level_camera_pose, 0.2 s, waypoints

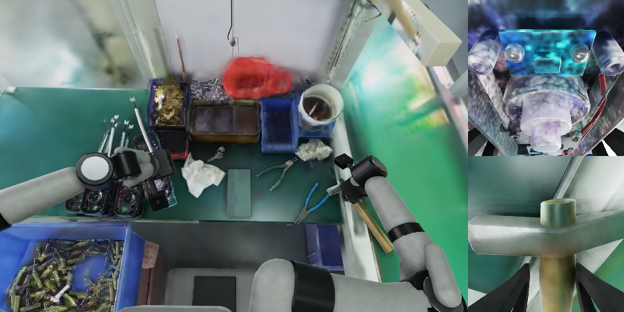R 373 839 288, 0 100 -1, 90 0 44, 40. L -225 690 310, -11 94 32, -94 0 -35, 72. Camera 1108, 0 89 46, 100 0 0
R593710322500600499590500544040 L444673327489594532406500465072

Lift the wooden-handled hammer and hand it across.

R594710322500600500590500544000 L426672330487594531408500461032
